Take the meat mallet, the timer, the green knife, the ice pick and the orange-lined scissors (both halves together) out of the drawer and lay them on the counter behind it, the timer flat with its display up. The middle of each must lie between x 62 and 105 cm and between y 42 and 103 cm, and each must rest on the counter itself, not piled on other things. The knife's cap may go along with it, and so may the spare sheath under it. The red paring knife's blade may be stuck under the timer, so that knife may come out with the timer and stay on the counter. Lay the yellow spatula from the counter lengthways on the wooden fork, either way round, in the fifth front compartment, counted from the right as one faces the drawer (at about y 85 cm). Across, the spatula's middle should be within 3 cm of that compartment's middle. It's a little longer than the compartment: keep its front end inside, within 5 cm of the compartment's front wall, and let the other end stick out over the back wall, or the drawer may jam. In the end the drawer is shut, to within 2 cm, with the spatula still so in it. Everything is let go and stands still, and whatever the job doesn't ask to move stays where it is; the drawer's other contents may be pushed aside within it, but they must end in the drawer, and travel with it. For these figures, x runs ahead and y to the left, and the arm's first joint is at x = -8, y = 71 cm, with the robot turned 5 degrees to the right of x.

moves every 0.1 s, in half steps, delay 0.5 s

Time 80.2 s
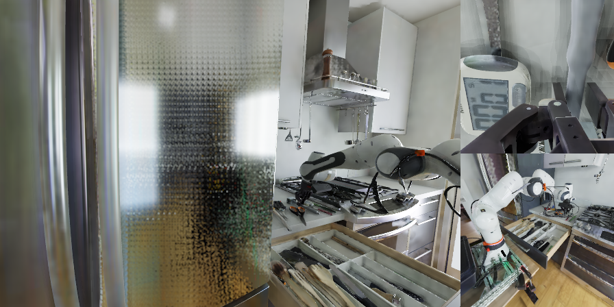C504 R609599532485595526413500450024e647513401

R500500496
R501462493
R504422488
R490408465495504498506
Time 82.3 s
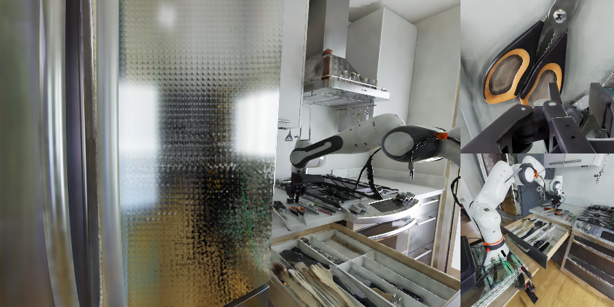C504 R589586503495600508405498468031e638497389

R471492419484510493500
R471496423490506496500
R476500430492504497500
R480502430493504499500
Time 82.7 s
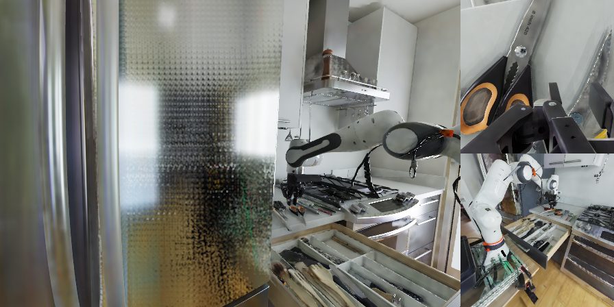C504 R583586494498600502404498473031e636495387

R483500438495502498500
R484500446
R485498454
R486500460
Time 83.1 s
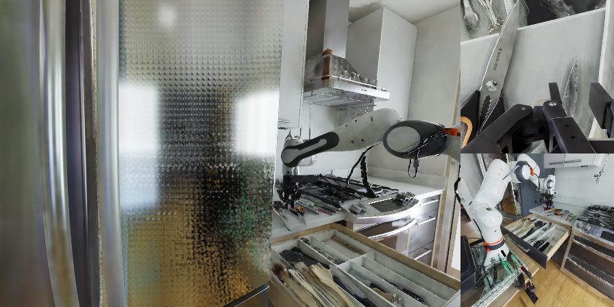C504 R577587484501600496402500479031e633494384

R487500464
R489498468
R489498468
R490496470
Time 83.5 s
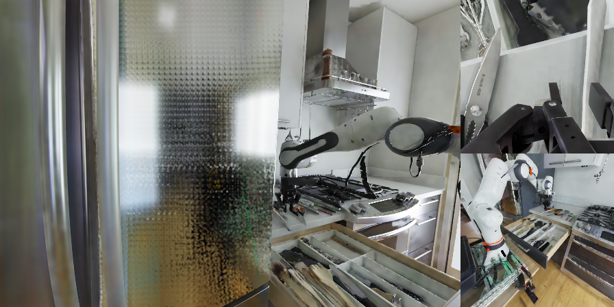C504 R574589478502600493402501480031e632492382

R490496470
R492492475
R493490479
R497488482
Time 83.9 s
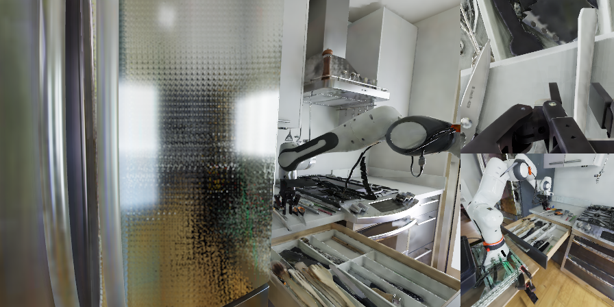C504 R572591475503600493402501480031e631491381

R498488484
R498490484
R498490486
R500492489
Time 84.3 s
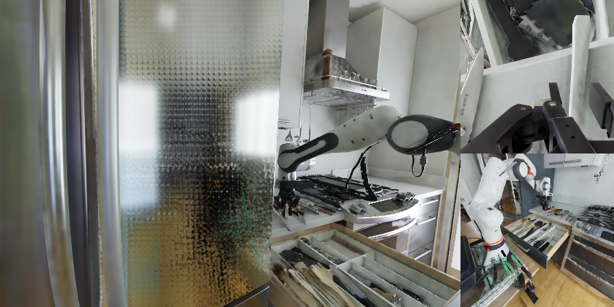C504 R571592473503600493402501480031e631491380

R500496496
hold
R502502504
R502504504
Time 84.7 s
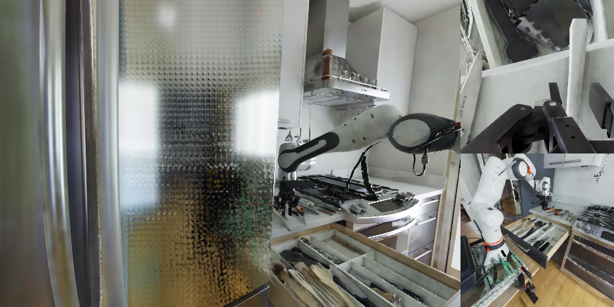C504 R570591472502600493402501480031e631490380

R500504504
R497502503
R497502503
R496502502
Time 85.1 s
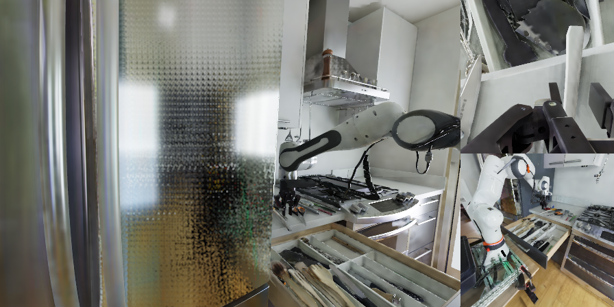C504 R570590470502600493402501480031e632488378

R497502503
R497502503
R497502503
R492508523
R485514543503500501500
R480520562505500502500
R476526573505500502500
R476532577507500501500
R474534578507500501500
R478538561
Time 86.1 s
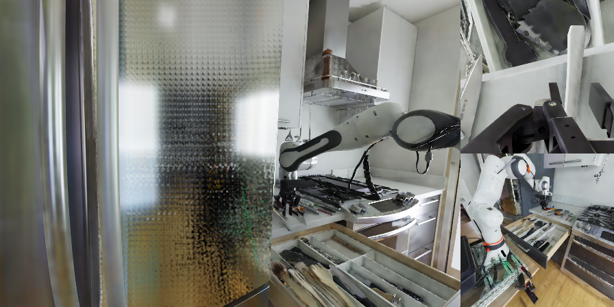C504 R570590471502600493402500480031e632489379

R480542547
R487544531
R490544524
R492532516
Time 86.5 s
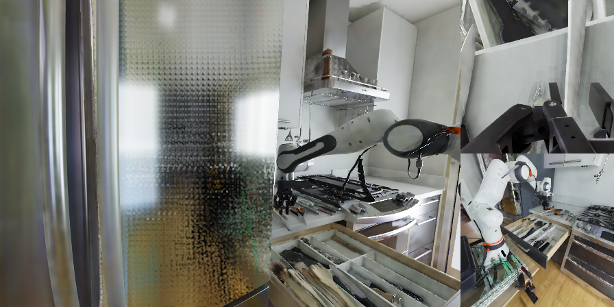C504 R568593479501600496402500481031e630495383

R495518513
R496508510
R496502510
R498502510500498500470
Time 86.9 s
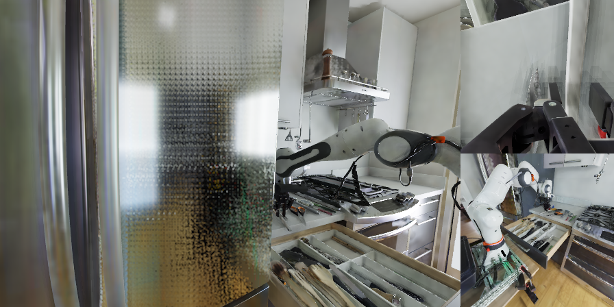C504 R566599484500600498402500481031e628501387

R497502508500498500470
R498504505499498498474
R499504503499498498484
R502504499499498498489
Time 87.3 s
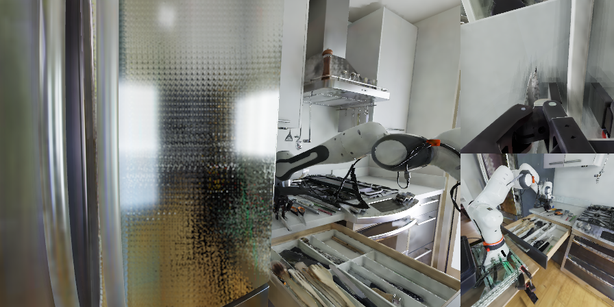C504 R566601485500600498402500481031e628503388

R504504498499498498489
R505504496499498498489
R505504496
R505504496
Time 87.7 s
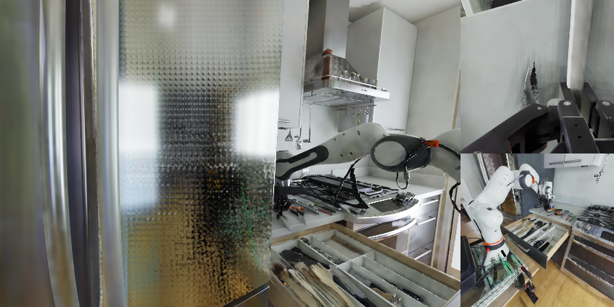C504 R565601486500600499402499481012e628504388

R503504497
R503504497
R502482495
R504458494
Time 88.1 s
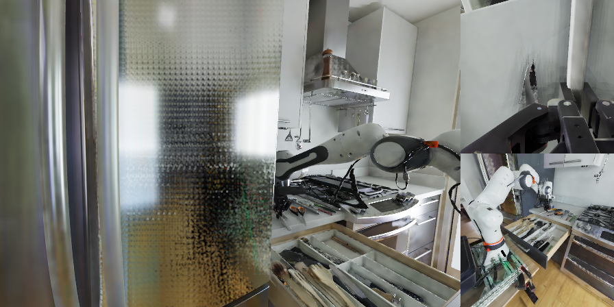C504 R565601487500600499402499481012e627505389

R504436490
R505414485
R510400466
R517392447
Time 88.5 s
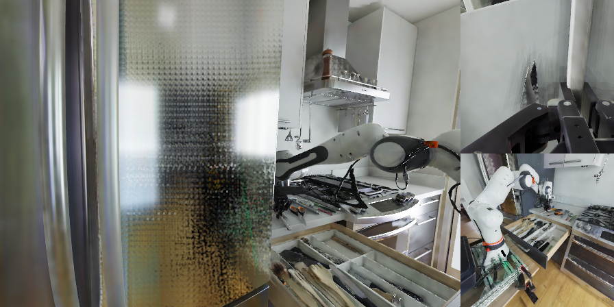C504 R565601487500600499402500480012e627505389

R527396424
R536402403
R532426415
R525448435
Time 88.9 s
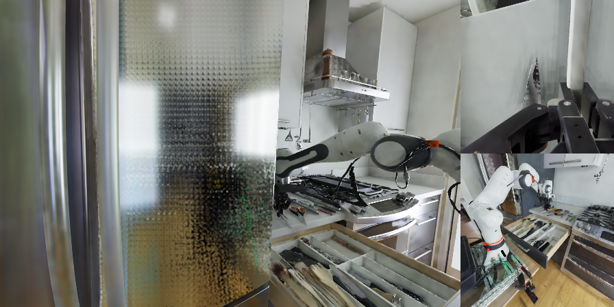C504 R566597486501600498402501480012e628503388

R517468458
R511480474
R506484482503506503490
R502482488503506503490
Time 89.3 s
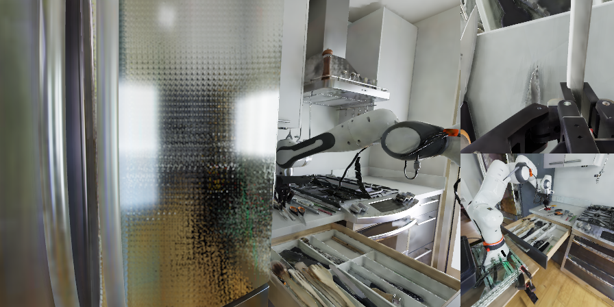C504 R568584478501600498402501479012e631493382

R502482488503504503490
R502486488
R500494489
R499502492
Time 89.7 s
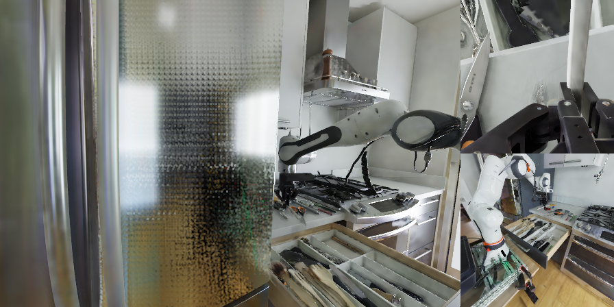C504 R570583475502600497402501478012e633488378

R497506497
R496508502
R498504505
R499502507
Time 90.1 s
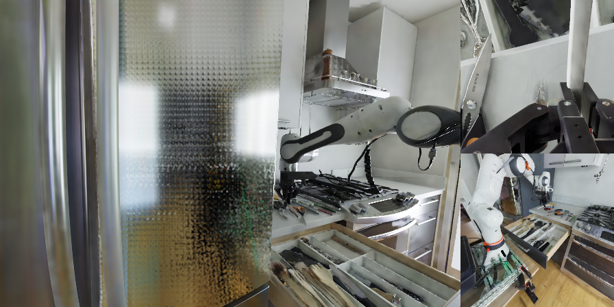C504 R571580474501600498402500480012e634486377

R499502507
R499502507
R499502507
R497502508
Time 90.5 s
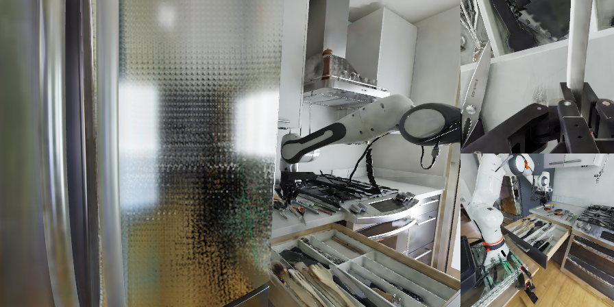C504 R570580472501600498402500480012e634485376

R496502506
R496502506
R496502506
R498502505
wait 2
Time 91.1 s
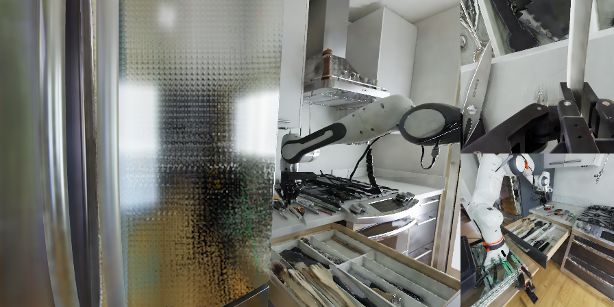C504 R571580472501600498402500480012e634485376

hold
hold
hold
R501498497
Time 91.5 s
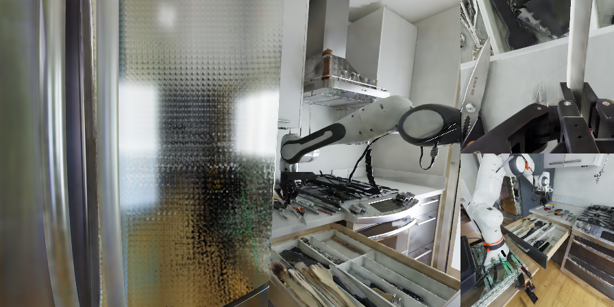C504 R570580473500600498402500480012e634485376

R511502469501498502490
R521508440501494502490
R525510425503492503490
R535508406504490505490
R545504393506488504490
R552502384506488504490
R547498403506490504490
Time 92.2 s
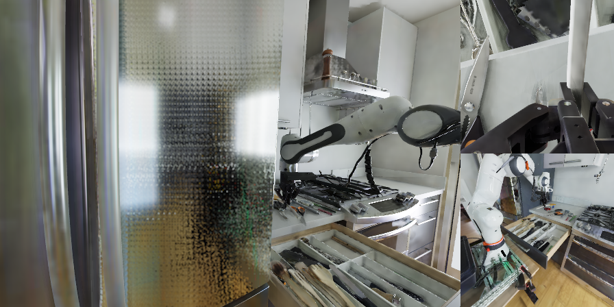C504 R570581472500600498402500480012e634484375

R548498400506490504490
R549500398507490506490
R550504391509490505490
R544502408507492506490
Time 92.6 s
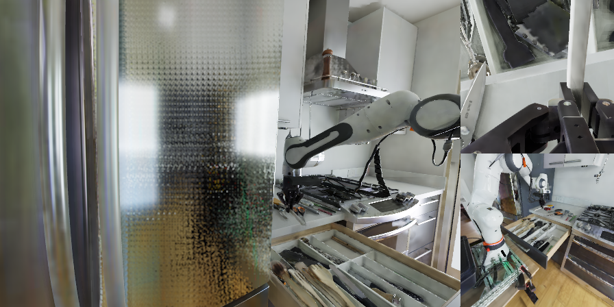C504 R572584462499600499403499476012e638479370

R545502404507492506490
R546502401507490506490
R546504392507490506490
R539500410507492506490
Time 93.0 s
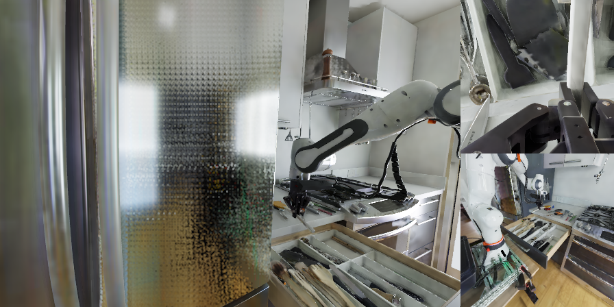C504 R576585452498600501404498472012e642473362

R540502408507492506490
R543504404508490508490
R546508397508490508490
R540506414506492508490
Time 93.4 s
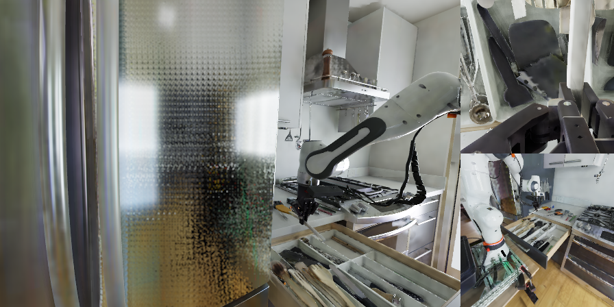C504 R580587441497600503405498468012e646468354

R540508412506492508490
R539514410506492510490
R541520401506492510490
R536514418504494509490
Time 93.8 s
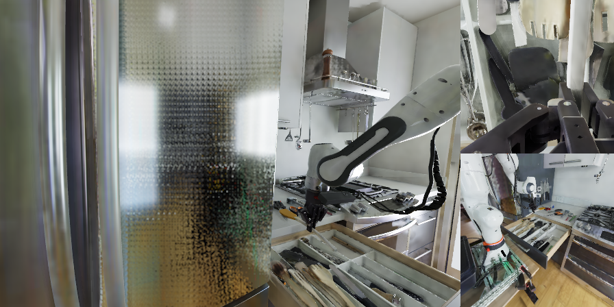C504 R584590429496600505407498462012e651464346

R538522419503498507490
R537528422503500507490
R540540419503502507490
R533532432503502507490
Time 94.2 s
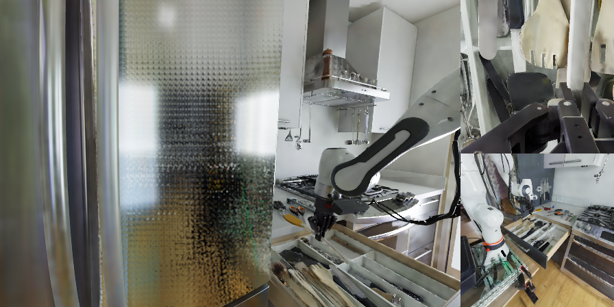C504 R587593420494600507409498459012e654462340

R532540437502502506490
R532546441502504506490
R534558441502504506490
R528548452500506506490
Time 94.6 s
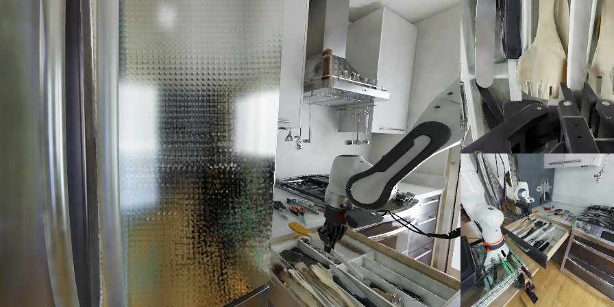C504 R591598409493599508410497456012e657461335

R524558458500506506490
R519562466500506504490
R515554472502506504490
R512554478502506504490
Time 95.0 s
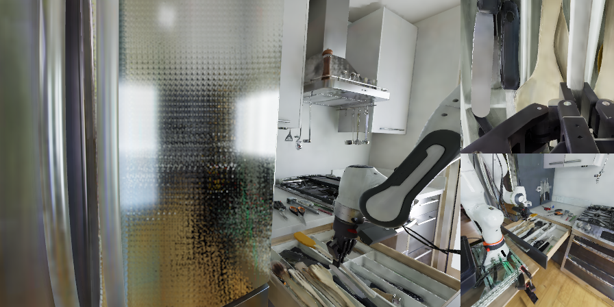C504 R595605401492599508411497455012e656461335

R511550485502506504490
R511544489
R510532494
R512528497
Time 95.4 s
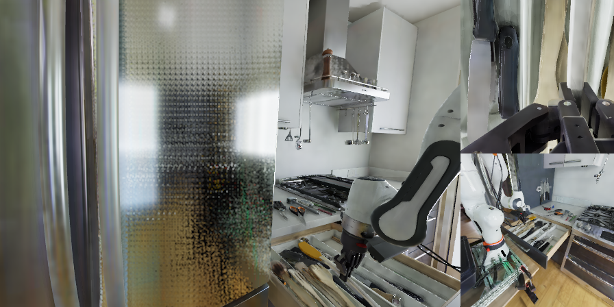C504 R598613396491599508411496455012e654462338

R512522502
R512520504
R513520505
R510520504
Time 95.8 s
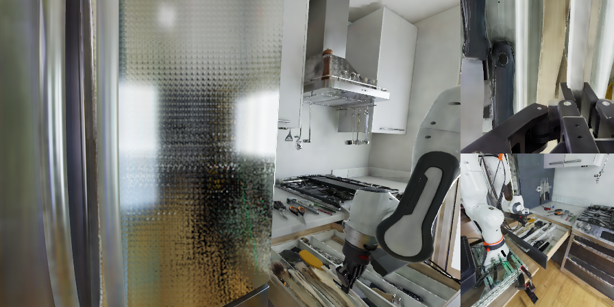C504 R598621393490599508411495455012e649464344

R508520503
R506516504
R504510505
R504504505
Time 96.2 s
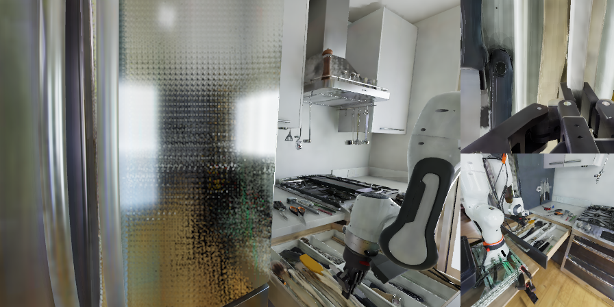C504 R599624393490599508411495455012e646466348

R505500507
R507498506
R508496503
R507498501
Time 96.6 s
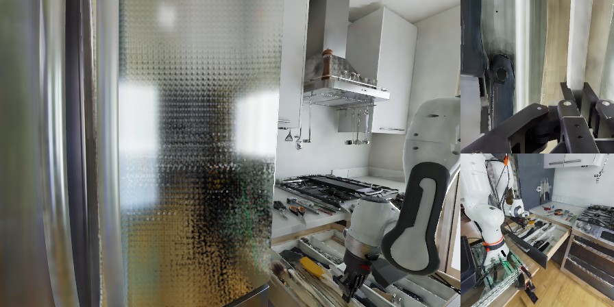C504 R599627392490599508411495455012e644467351

R506498500
R505498496
R505498496
R505498496
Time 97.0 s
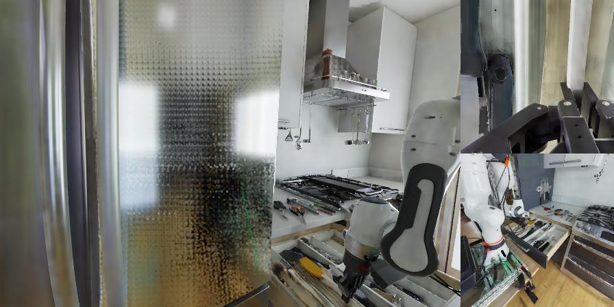C504 R599628393490599508410495456012e643467351

R504498498
hold
hold
R501496502
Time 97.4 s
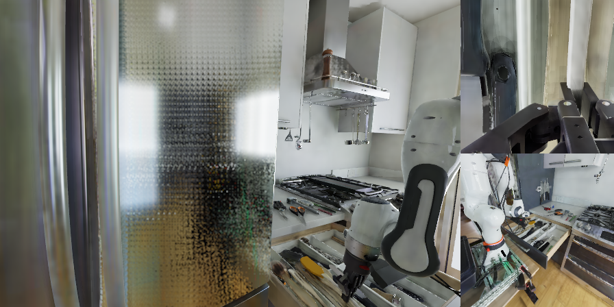C504 R599628393490599509410495457012e643468351

R501496502
R501496502
R501496502
R501496502
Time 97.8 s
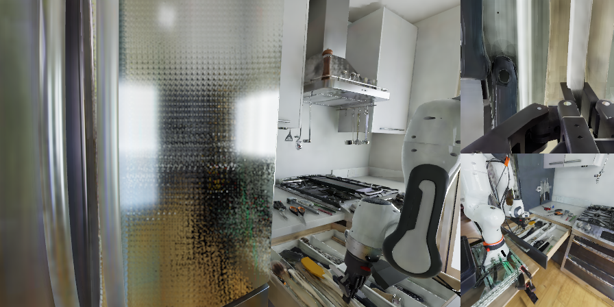C504 R599628393490599509410494457012e643467351

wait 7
R499500498499500498514
R499500498499500498513
R499500498499500498512
hold
hold
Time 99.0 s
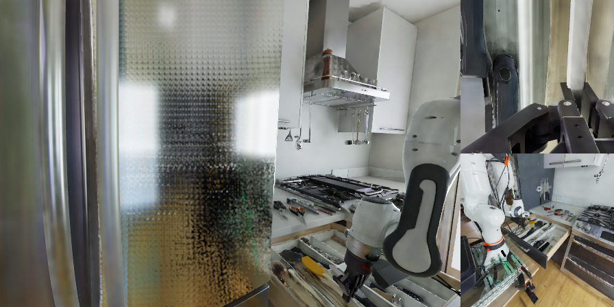C504 R600627393490599509410494457012e644467351

hold
hold
hold
hold
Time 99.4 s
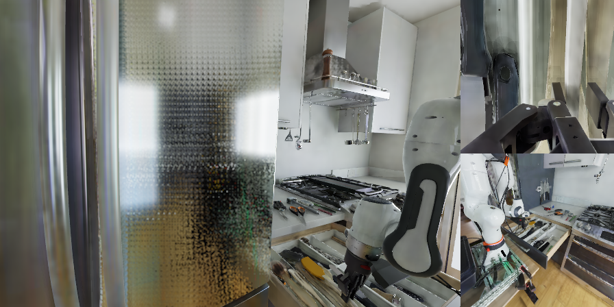C504 R600627393490599509410494457024e644467351

hold
hold
R498464501
R500426500
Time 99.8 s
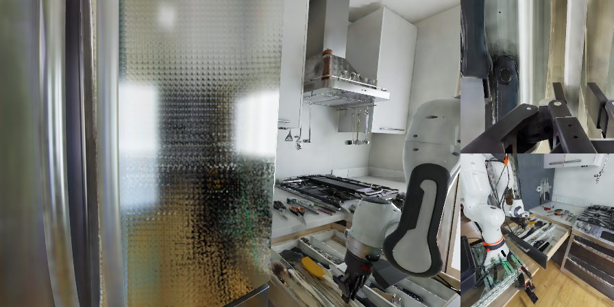C504 R600627393490599509410495457024e644467351

R515394509497498499511
R534372519497494497511
R559400532493488494508
R578438543490486491500
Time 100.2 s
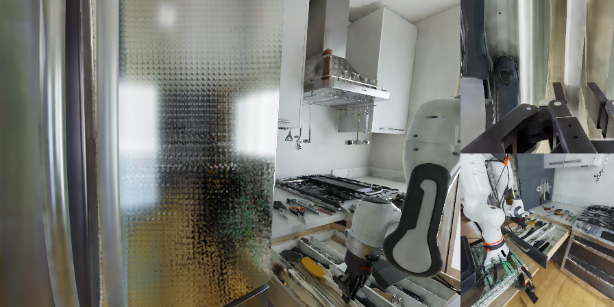C504 R600627393491599509410495457024e645467349

R588474550487486490500
R590502556484484487500
R588512561484484487500
R585516564483482485500
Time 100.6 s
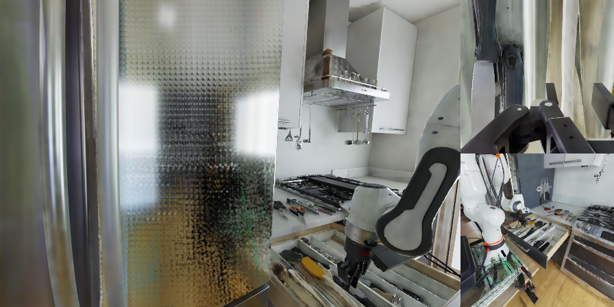C504 R601615394493600506410496457035e653463340

R584522567483482485500
R582528568482482483500
R582530568482482483500
R573546561483482485500
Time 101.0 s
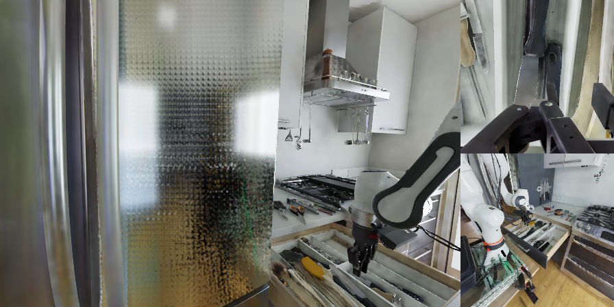C504 R614608400498600499412498453035e662461333

R562556550487484488500
R549562540487486490500
R538560530490488491500
R524556522493492494500
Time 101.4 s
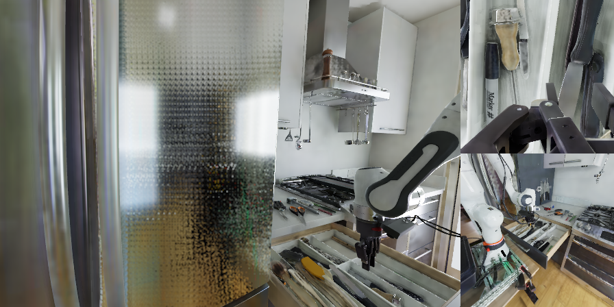C504 R627609407505600492415500447035e661461338

R516552517497494497500
R511546515498494501500
R509544516501494502500
R508542518503494501500
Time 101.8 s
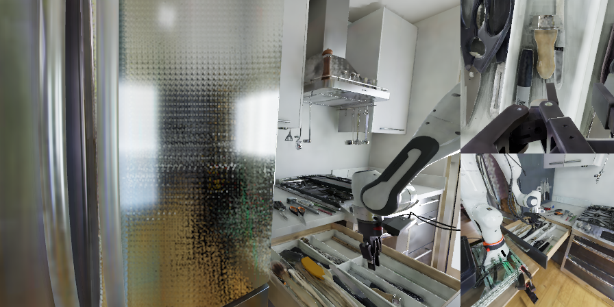C504 R636613413512598486418501443035e658463346

R507542517503494503500
R507542517503494503500
R506540515503494503500
R506534515
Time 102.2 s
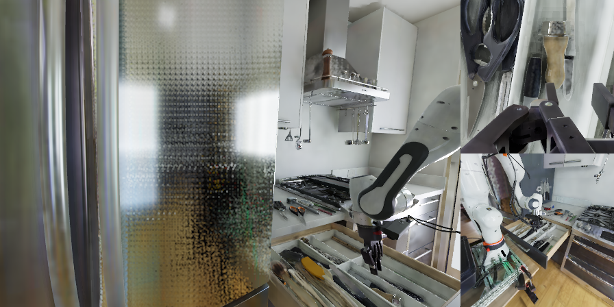C504 R638618413514597483419502442035e656465351

R503530514
R502526514
R502524516
R502522516
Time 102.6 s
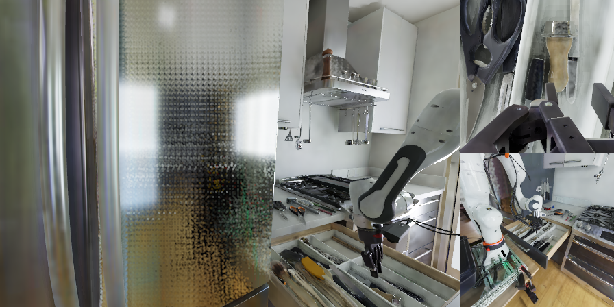C504 R639620413514597483419502442035e655466353

R502522514
R503520512
R501516508
R498508505
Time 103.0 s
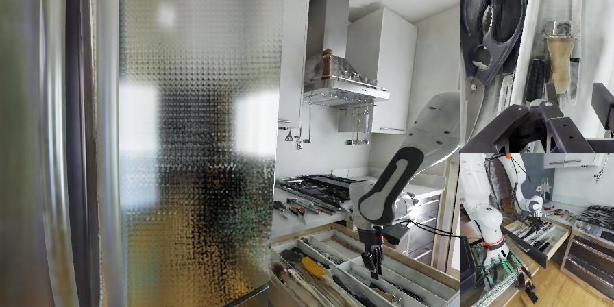C504 R639621413515597483419502442035e654466355

R494502502
R494498500
R496496500
R497496499
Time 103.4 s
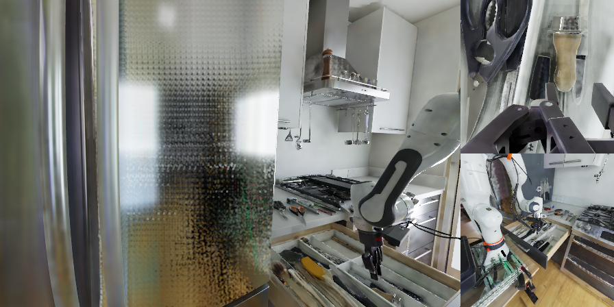C504 R640624414514598484420502440035e653467356

R499496498
R500496496
R500496496
R498496496
